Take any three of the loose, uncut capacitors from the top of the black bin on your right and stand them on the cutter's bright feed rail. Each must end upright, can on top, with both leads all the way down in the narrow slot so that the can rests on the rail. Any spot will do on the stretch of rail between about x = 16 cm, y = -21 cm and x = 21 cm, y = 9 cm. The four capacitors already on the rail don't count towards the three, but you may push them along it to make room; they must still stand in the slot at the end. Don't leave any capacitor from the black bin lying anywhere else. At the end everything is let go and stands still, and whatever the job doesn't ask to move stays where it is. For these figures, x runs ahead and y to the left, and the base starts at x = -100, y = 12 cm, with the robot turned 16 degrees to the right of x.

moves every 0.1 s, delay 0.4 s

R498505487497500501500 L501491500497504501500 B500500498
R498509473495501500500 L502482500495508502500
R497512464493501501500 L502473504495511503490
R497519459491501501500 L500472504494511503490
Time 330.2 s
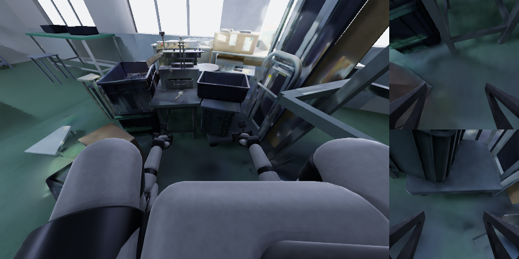C545 R588653387512565576598481501089e578602268 L446657383484566574597523501089e458602266

R496517460492501501500 L501474502493511503494
R498509474495500500500e494507481 L500482502496507503500
R498509474495500500500e493506482 L501482503497507502494
R497510470494501501500 L503481500494510502494
R497513463493501501500 L502475501493511503500
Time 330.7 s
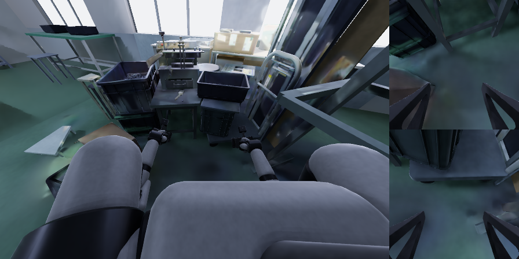C545 R585657374510572568599484502089e578605261 L447648382492573568596525485079e451598267

R500511473495501500500 L498477504497507503500
R500510473495501500500 L500479503497507502494
R499509469494501500500 L503482499494510502494
R498511463493501500500 L502477500493511503500
R501511471494501500500 L498476504497507503500
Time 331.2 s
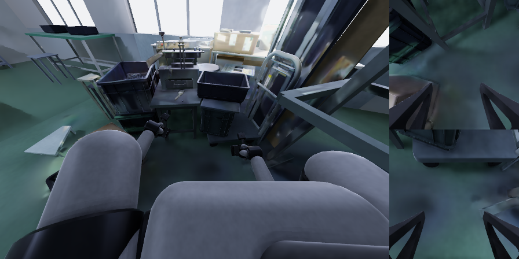C545 R582664359509580560599487504089e576608250 L447636384497578562591528469073e441589272

R500510472494501500500 L499477503496507503493
R500509470494501500500e493502481 L502481499493509502493
R499510465494501500500e492502478 L501476500493510503500
R500511471494501500500 L496479503497506503500
R498510472494501501500 L496480502496507503494
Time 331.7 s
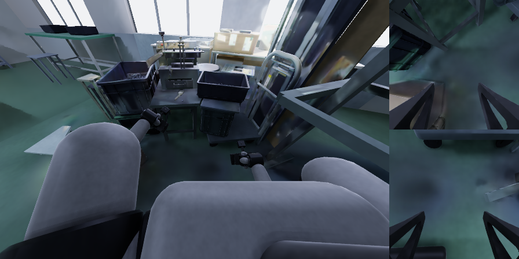C545 R579668346507585551599489504089e575608242 L448628383503583555585527455065e434580276

R498508471494501501500 L500483498493509503494
R497510465494501501500 L498476501493510504500
R499511471494501500500 L495476506498506503500
R499509472494501500500 L495476505497506503494
R498508470494500500500 L499481499494509503494
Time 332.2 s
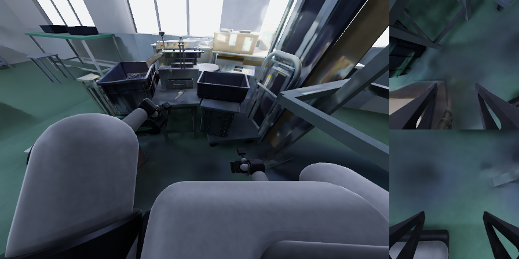C545 R578673333507590543600491504089e573609235 L451620382508589544576523440056e429568281

R497510464493500501500 L499475501494511504500
R499511470494501500500 L496476505497507503500
R500509473495501500500 L495476504497506503493
R499508470494501500500 L499480500494509503493
R498510464493501500500 L499477500493510503500
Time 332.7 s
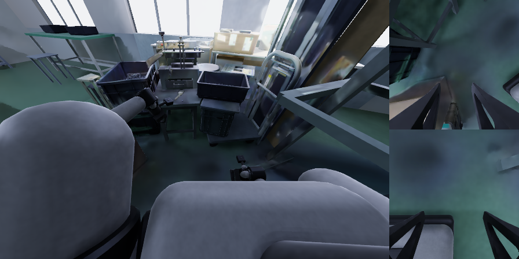C545 R575677319505594533600494504089e571608228 L452611382510594533565519427048e427554285

R499509471494500500500 L497477504497506503500
R499508473495500500500 L499477504497507503494
R499508470494501500500 L501481500494509503494
R497510464493501501500 L502478500493510503500
R499509471494501500500 L502479503497507502500
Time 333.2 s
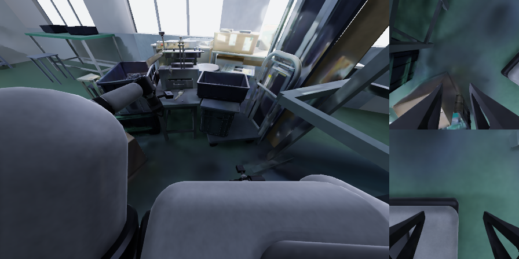C545 R573683304503598522600496503089e570607220 L451600383510597524554515417040e428542288

R500508474495500500500 L502479503496507502494
R500508473495500500500 L502483500494508502494
R499508472494500500500 L502483500495508502500
R499508474495500500500 L503482502497507502500
R500506481496500500500 L501488500497505502500
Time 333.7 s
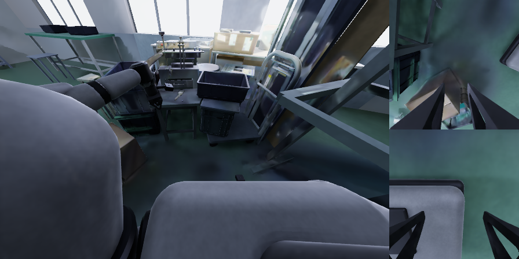C545 R570688290501599512600499502089e569604214 L451589383509599513541509409032e431533291

R500505483497500500500 L501492499497505502500e508484503
R501504486497500500500 L501494500497504502500e508483502
R502504487 L501490502499503501500
R503504489498500499500 L503490502
R502504488 L502494500498503500500
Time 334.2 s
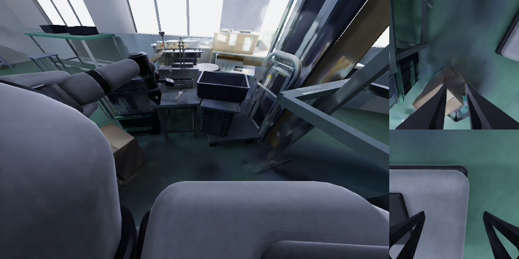C545 R569691281500600505600500502089e568603211 L452584383507600505531502405029e434528292

R502504488498500499500 L501495499497503500500e507490502
R502503489498500500500 L501494500498503501500e508487502
R503502493 L502493501
R504501495 L502496502
R504501496
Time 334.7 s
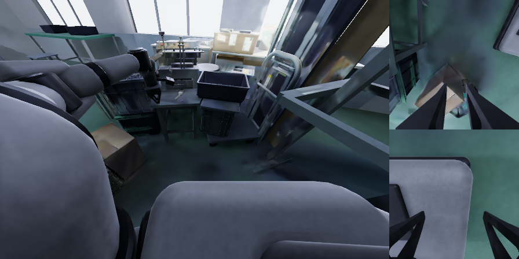C545 R568692276499600502600501502089e568603209 L452581383506600502528501404029e436524293

R503501496 L500502500
R503501496 L501502500
R503501496 L501502499
R502501498
hold
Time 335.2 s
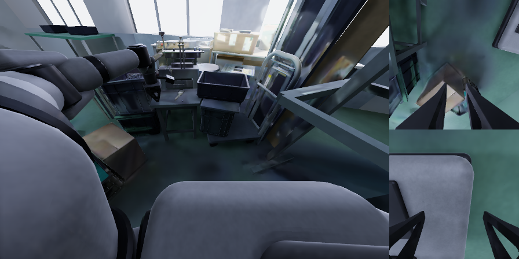C545 R568692275499600501600501502089e568602209 L452579383505600501526500403029e437521294

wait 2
B505501497
B510501494
B515502491
B518503490
B519503489
B519503489
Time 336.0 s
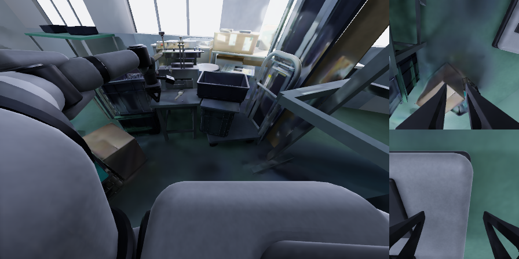C545 R569693274499600500600501502089e568602209 L453579384505600501525500403029e438521294

B519503489
B519504489
B519504489
B519504489
B519503489
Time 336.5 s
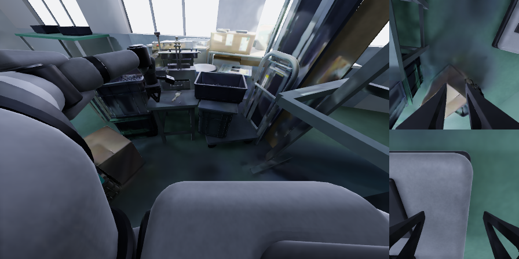C546 R567696272499600500600501500089e565605206 L452582383505600501524500403029e436524293

B519503489
B519503489
B519504489
B519504489
B519504489
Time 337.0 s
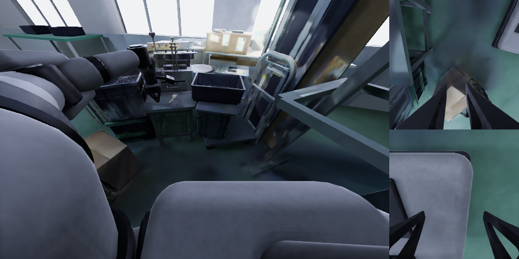C546 R565696271499600500600501501089e564605205 L450582381505600501525500403029e434524291

B519503488
B519503488
B519503489
B519503489
B518504489
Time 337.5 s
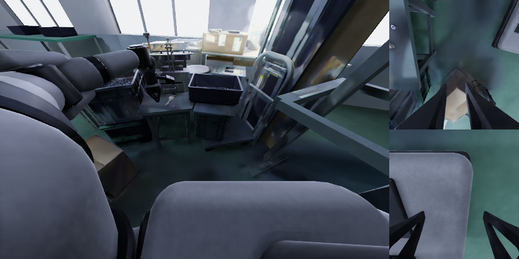C546 R565695273499600500600501500089e564604207 L451581383505600501524500403029e435523294

B518504489
B518504489
B519504489
B519503489
B519503489
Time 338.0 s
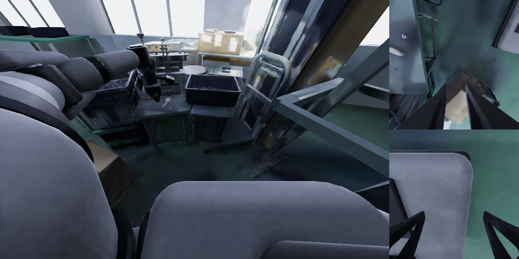C546 R564693276499600500600501500089e562602210 L449579386505600501524500403029e433521297

B519503489
B519503489
B519503489
B519503489
B519503489
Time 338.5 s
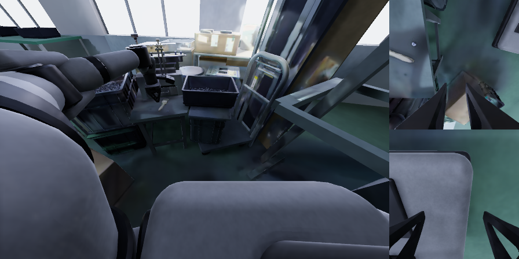C547 R562697268499600500600501500089e560606202 L448583380505600501524500403029e431525290

B519503489
B519503489
B519503489
B519503489
B519502489
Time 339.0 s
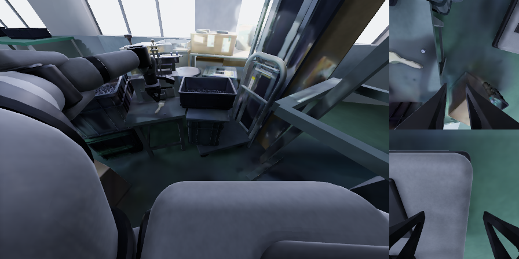C546 R565695274499600500600501500089e563604208 L451581385505600501524500403029e434523296

B519502489
B519502489
B519502489
B519502489
B519502489
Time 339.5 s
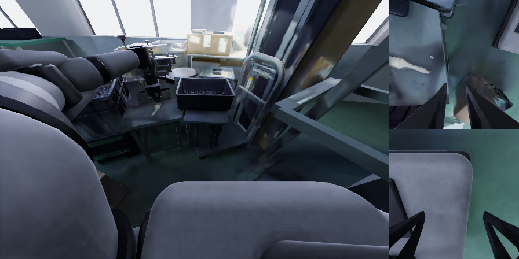C545 R566693275499600500600501499089e564602209 L452580386505600501523500403029e435521297

B519502489
B519501489
B519501489
B519501489
B519502489
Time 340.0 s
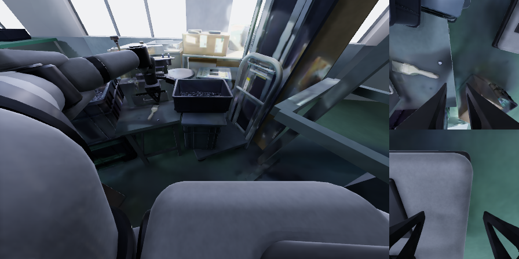C546 R566694276499600500600501500089e564604210 L451581387505600501524500403029e435523297

B519502489
B519502489
B519502489
B519502488
B519501489
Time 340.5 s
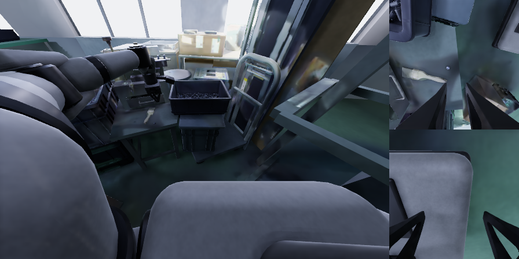C546 R566693274499600500600501500089e564602208 L452579385505600501524500403029e435521296

B519501489
B519501489
B519502489
B519502489
B519502489
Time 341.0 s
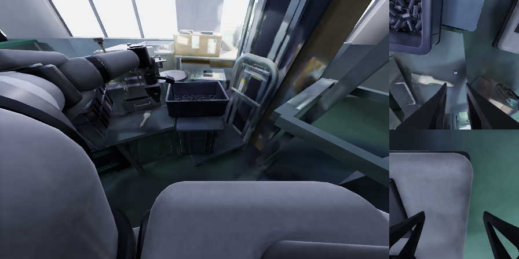C546 R569695270499600500600501500089e567604205 L454581381505600501524500403029e438523292

B520502489
B520502489
B520502489
B519502489
B519502489
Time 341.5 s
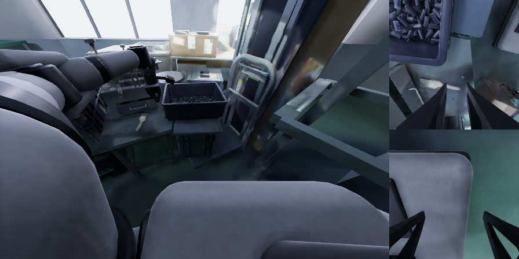C546 R565695274499600500600501501089e563604208 L450582384505600501525500403029e434523295

B519501489
B519501489
B519501489
B519502488
B519502489
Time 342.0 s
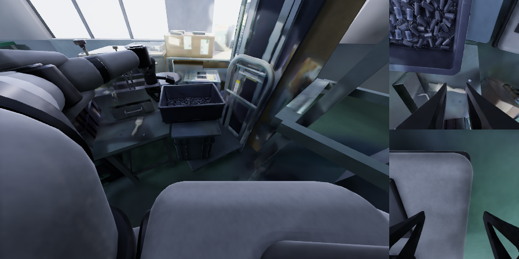C546 R566694273499600500600501500089e564603207 L452580383505600501524500403029e435522294

B519502489
B519502489
B519502489
B519502489
B520502489
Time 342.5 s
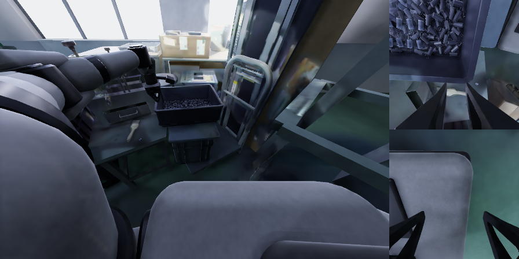C546 R565695272499600500600501500089e563604206 L450581382505600501524500403029e434523293

B520502489
B520502489
B519502489
B519502489
B519501488
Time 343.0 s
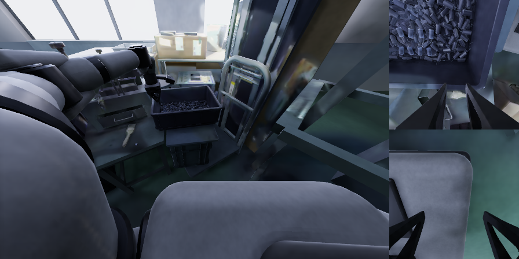C546 R563694273499600500600501500089e561604207 L448581384505600501524500403029e432522294

B519501488
B519502489
B519502489
B519502489
B520502489
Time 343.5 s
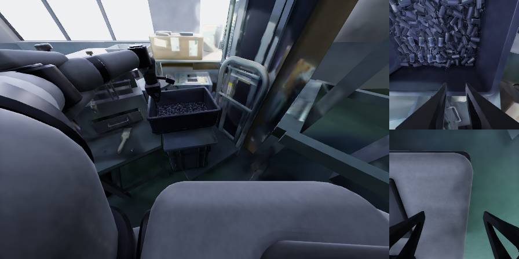C546 R564696273499600500600501499089e562605207 L450582384505600501523500403029e433524295

B520502489
B520502489
B519502489
B519502489
B519502489
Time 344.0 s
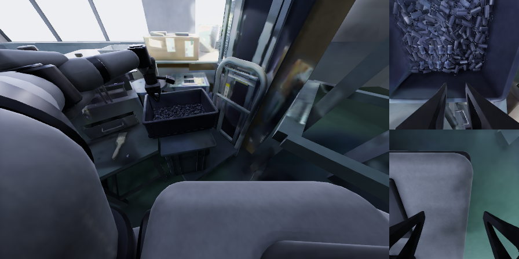C546 R562695272499600500600501500089e560604206 L448581383505600501524500403029e431523294

B519502489
B519502489
B519502489
B519502489
B515501492
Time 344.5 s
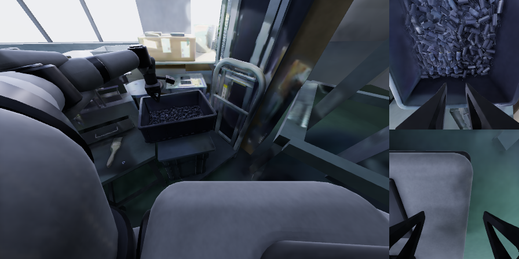C547 R565695273499600500600501500089e564604207 L451581384505600501524500403029e435523294

B510500495
B505500498
hold
hold
hold
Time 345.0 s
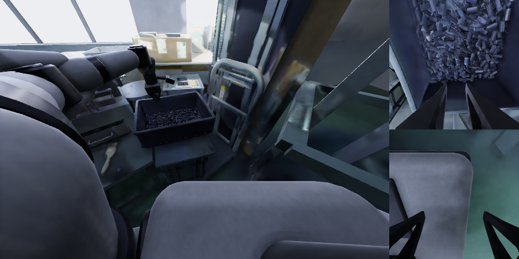C546 R564694274499600500600501500089e562604208 L450581385505600501524500403029e434523295

L498513499499498503495
L497526497498496506495
L497536496497495508494
L498541495497494508500
L497539495497494508500
L497536496497495507500e513509509
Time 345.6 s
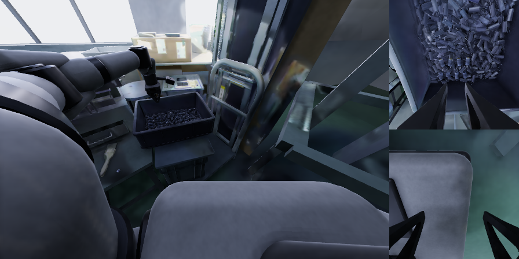C545 R563689272499600500600501500089e561598206 L449577383503600501526500403025e433517294

L497532497498496506500e514508509
L499525497498496505500
L501517500499497504500
L500515500500498504500
L499516498499498504495
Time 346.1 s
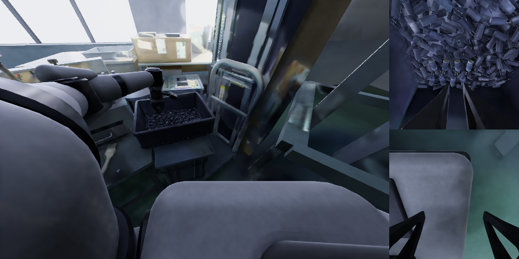C545 R563689272499600500600501500089e561598206 L446596380489599495535499406021e438523298

L498514497499498503495
L499511498
L498510499499499502500
L498510499499499503500
L499510499499499503500
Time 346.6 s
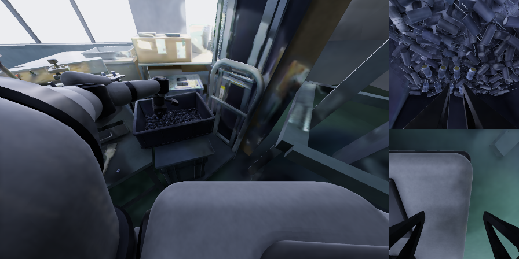C545 R563689272499600500600501500089e561598206 L446603380484598493539500408018e442526301

L500509498
L499506499
L499503499e504499501
L499502500
hold
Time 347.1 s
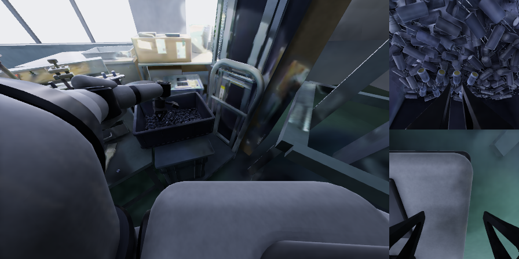C545 R563689272499600500600501500089e561598206 L446607379481598492541500409016e443528302

L501497503
L501498503
L500499502
hold
hold
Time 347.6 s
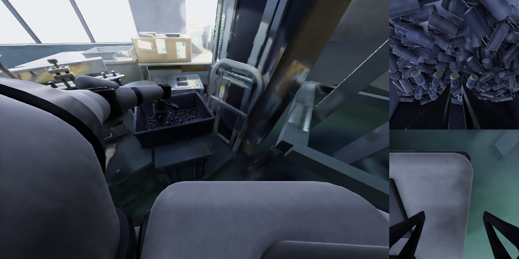C545 R563689272499600500600501500089e561598206 L445609378480597490541499409016e444529302

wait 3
L501506500
L502513501
L502515500
L501517497
L500512497
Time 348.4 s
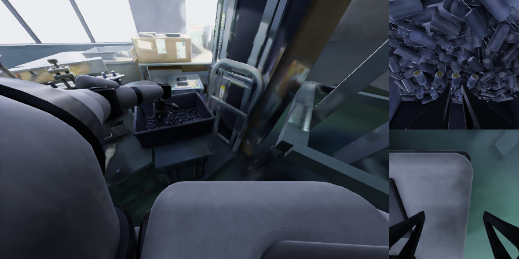C545 R563689272499600500600501500089e561598206 L445609379479597491541500409016e444529302

L499507498
L500504499499499500484
L499504499499499500484
L500504498499500500489
L500504497499500500489
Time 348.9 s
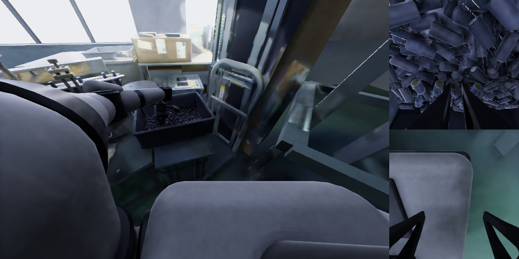C545 R563689272499600500600501500089e561598206 L446613379480598491541500409016e446531303

L499504497499500500489
L499496497
L500489498
L500471499
L497456501
L497464504
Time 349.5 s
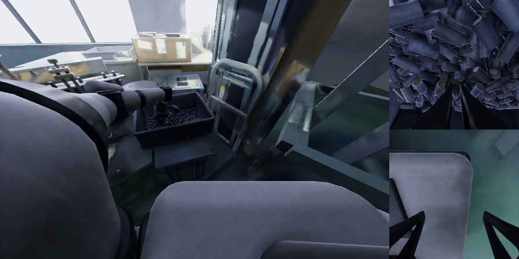C545 R563689272499600500600501500089e561598206 L446613380479598492541501409011e446531303

L497483503
L498499498
L499501497
L499500498
hold
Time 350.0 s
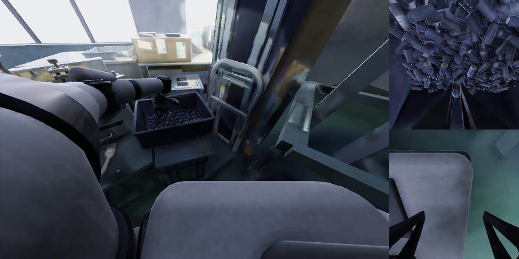C545 R563689272499600500600501500089e561598206 L446601380479598492540501409011e445525302

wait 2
L504488497502496496490
L508477494503493492490
L514465499506489490490
L518458506508485490490
L517455517511486491490
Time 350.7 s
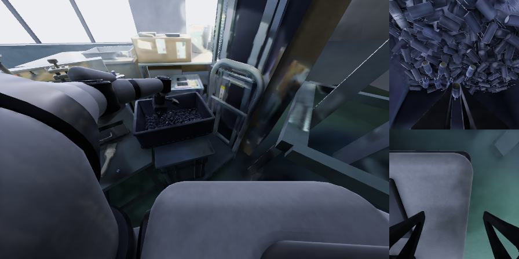C545 R563689272499600500600501500089e561598206 L447601379481598491542500409011e444524302

L513454526513488492490
L502453533516490495490
L495452536518490497490
L489453534519491498490
L484453532519492499490
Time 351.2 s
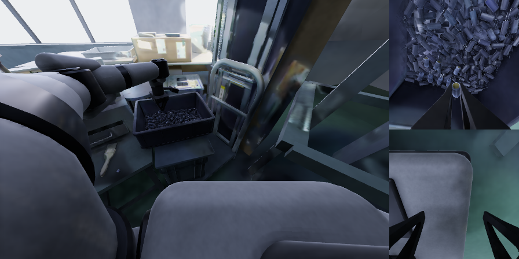C545 R563689272499600500600501500089e561598206 L454585380499600499561499421011e441518299

L477454528518492501490
L470455524518491502490
L465455520519490502490
L462455516519490502490
L461462510517490501490
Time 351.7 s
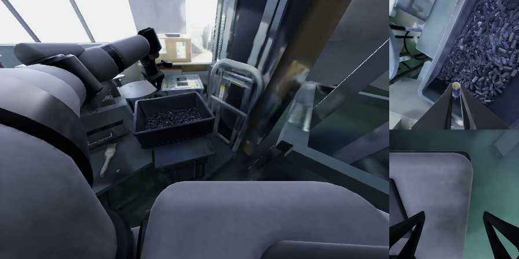C545 R563689272499600500600501500089e561598206 L449562396502596529573518434011e440515299

L460464507517490501490
L457463502517490501490
L456464498517490501490e479506486
L454466493518490500490e477509483
L453466490518490500490
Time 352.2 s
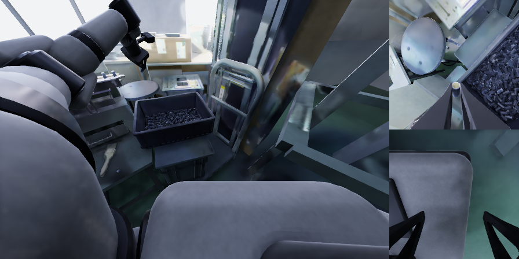C545 R563689272499600500600501500089e561598206 L432538405493581559582538457011e434515296

L451468484517490499490
L452472480517491498490
L459480480514493498490
L466489481511494498490
L472490483510495498490
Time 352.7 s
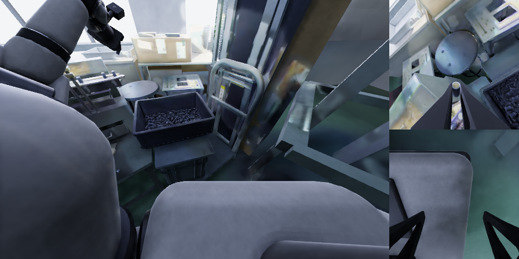C545 R563689272499600500600501500089e561598206 L411518403482559579587547485011e423519289

L480494488507496499490
L480494486507496499490
L479490481509496498490
L471490476510495497490
L481496485506497498490
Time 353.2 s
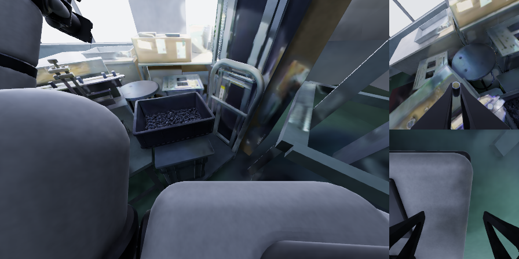C545 R563689272499600500600501500089e561598206 L393508393475541588590543505011e415529281

L483500484506497498490
L481496478508497496490
L474495472510495495490
L485501483506498497490
L487507484505498496490
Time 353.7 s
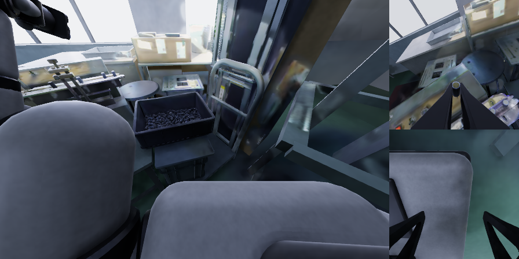C545 R563689272499600500600501500089e561598206 L383503384472530591591537516011e412537277

L484505477507498495490
L478502469509497494490
L486506481505498496490
L488512483503498495490
L486511476505498494490
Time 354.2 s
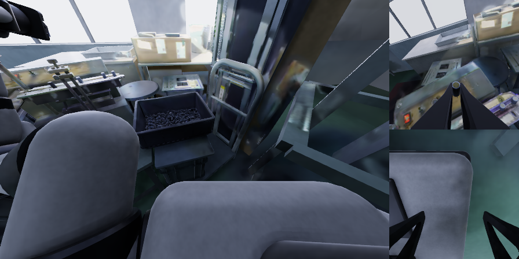C545 R563689272499600500600501500089e561598206 L373500373468520593592529526011e412545273

L480512468506496493490
L488513481504498495490
L489519484502498494490
L487521479502496493490
L482525473503494492490
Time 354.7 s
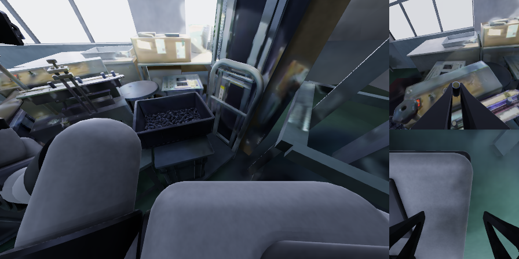C545 R563689272499600500600501500089e561598206 L365501359465513593593518533011e413555269

L489520484502496495490
L488526491499494495490
L486529493498492494490
L483533493497491493490
L487528495498493495490
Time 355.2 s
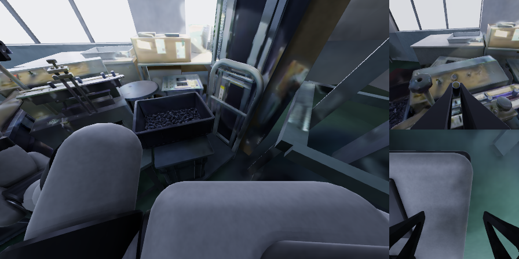C545 R563689272499600500600501500089e561598206 L358510349460512591592507539011e416563267

L489522499498493497490
L489520502497493497490
L490517504497494497490
L491511501499495498490
L493507501499496498490
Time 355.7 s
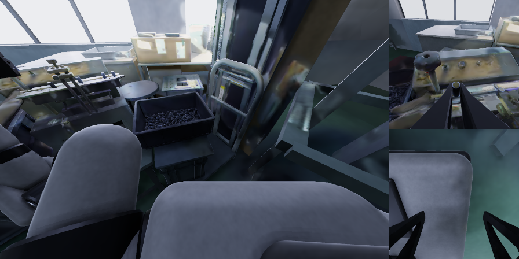C545 R563689272499600500600501500089e561598206 L353521347453518586588501548011e419568268

L493508501499496498490
L494507501499496499490
L494507500499496499490
L494508501499497499490
L494506500500497499490
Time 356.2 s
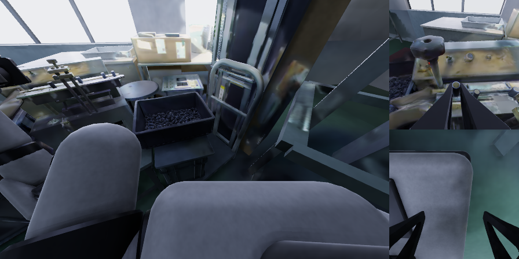C545 R563689272499600500600501500089e561598206 L350528349448524582584500553011e420569269

L495503499
L497500499e498499498
L497499499
L498500499
L497502498
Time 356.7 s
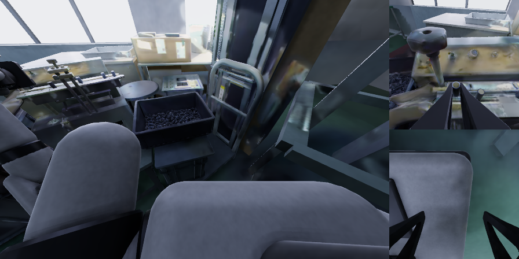C545 R563689272499600500600501500089e561598206 L349531350446527580583500556011e421569271

L498502499
L498501499
hold
hold
hold
